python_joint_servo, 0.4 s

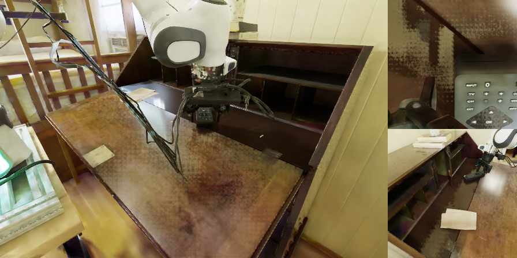R joints -82 36 48 -124 -15 152 -72, 515 -272 10, 22 22 -95, -71 70 -1, 80. Camera 88 -655 286, 61 63 -48, 72 -70 0
arm.servo_j([-1.430, 0.637, 0.844, -2.164, -0.264, 2.657, -1.256])
arm.gripper.move(0.080)

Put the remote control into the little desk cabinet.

arm.servo_j([-1.433, 0.633, 0.846, -2.169, -0.262, 2.654, -1.257])
